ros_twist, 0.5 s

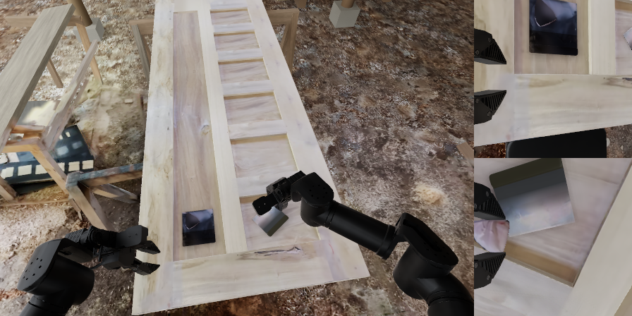R 599 -124 32, 24 1 -97, 90 38 22, 45. L 419 308 109, 1 -38 -93, -100 1 -1, 36. Camera 217 75 943, 54 -7 -84, -14 -99 0

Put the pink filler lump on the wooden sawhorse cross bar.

right_twist: {linear: {x: 0.094, y: -0.008, z: -0.003}, angular: {x: 0.04, y: -0.09, z: -0.22}}
right_gripper: {position: 0.038}
left_twist: {linear: {x: 0.000, y: 0.000, z: 0.000}, angular: {x: 0.00, y: 0.00, z: 0.00}}
left_gripper: {position: 0.036}
